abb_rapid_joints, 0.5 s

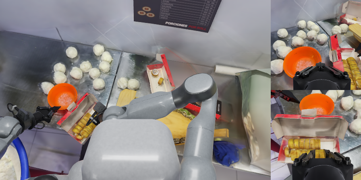R joints 25 75 -83 110 118 -22 45, 375 174 103, 30 44 -84, 83 -56 1, 26. L joints 144 -12 -86 -112 -59 13 21, 409 345 146, 61 -46 -64, -60 -80 0, 0. Camera -22 -46 1253, 43 1 -90, 0 -100 -1
T_ROB_R: MoveAbsJ [25.1,74.6,-82.8,110.5,117.9,-22.1,45.1], vmax, fine, tool0;
T_ROB_R: g_MoveTo 26.1;
T_ROB_L: MoveAbsJ [144.0,-12.1,-86.1,-112.0,-58.8,13.0,21.3], vmax, fine, tool0;
T_ROB_L: g_MoveTo 0.0;

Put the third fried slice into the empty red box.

T_ROB_R: MoveAbsJ [23.5,76.2,-83.6,107.7,116.4,-21.6,43.9], vmax, fine, tool0;
T_ROB_R: g_MoveTo 26.8;
